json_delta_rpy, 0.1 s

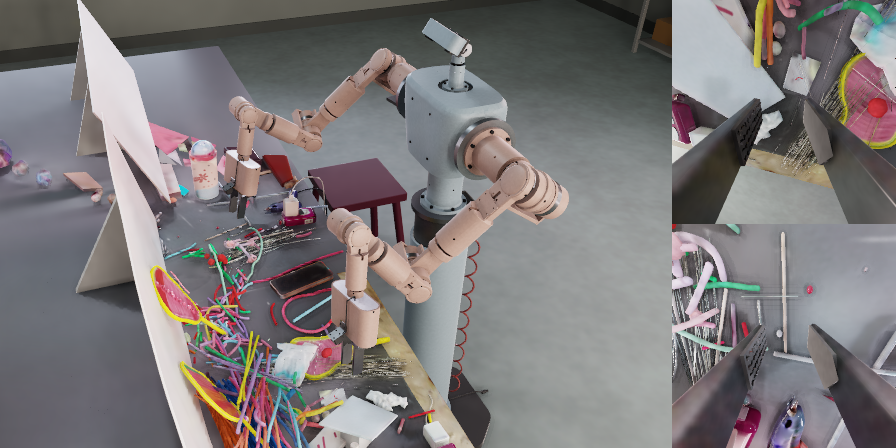R 541 -360 62, 21 7 -98, 31 -95 0, 40. L 453 435 111, 10 17 -98, 17 -97 -15, 40. Camera 870 1475 1268, -28 -78 -56, -94 34 0

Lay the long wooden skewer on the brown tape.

{"left": {"position": {"x": -4.3, "y": 0.6, "z": -0.7}, "rotation": {"roll": -1.5, "pitch": 0.9, "yaw": -2.1}, "grip": 0.48}}
